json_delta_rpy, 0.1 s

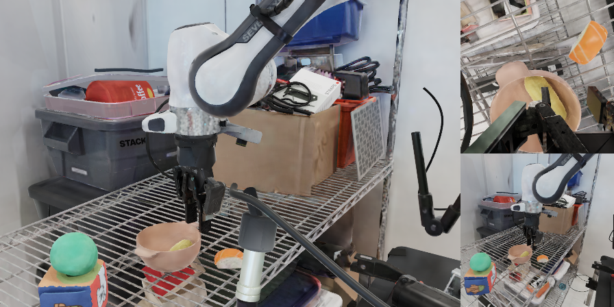R 647 -58 88, -1 1 -100, -94 34 1, 45. Camera 148 540 447, 56 -78 -28, -81 -58 0

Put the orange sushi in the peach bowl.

{"arm": {"position": {"x": -6.7, "y": -5.5, "z": 1.4}, "rotation": {"roll": -0.1, "pitch": 0.1, "yaw": -4.6}, "grip": 0.64}}
